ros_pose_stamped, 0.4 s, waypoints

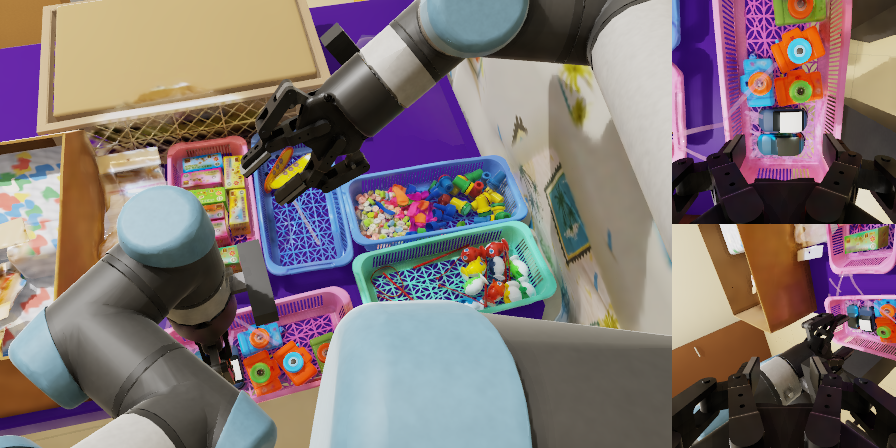R 389 29 297, -31 79 -53, -17 -59 -79, 46. L 284 118 92, 0 0 -100, -98 -18 0, 69. Camera -2 -3 806, 54 -5 -84, -10 -99 0
right_pose: {position: {x: 0.3887, y: 0.0290, z: 0.2972}, orientation: {x: -0.874, y: 0.006, z: 0.180, w: 0.450}}
right_gripper: {position: 0.0461}
left_pose: {position: {x: 0.2843, y: 0.1181, z: 0.0917}, orientation: {x: -0.770, y: 0.639, z: 0.002, w: 0.000}}
left_gripper: {position: 0.0685}

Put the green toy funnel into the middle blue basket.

right_pose: {position: {x: 0.3887, y: 0.0290, z: 0.2972}, orientation: {x: -0.874, y: 0.006, z: 0.180, w: 0.451}}
right_gripper: {position: 0.0462}
left_pose: {position: {x: 0.2855, y: 0.1169, z: 0.0970}, orientation: {x: -0.770, y: 0.639, z: -0.001, w: 0.000}}
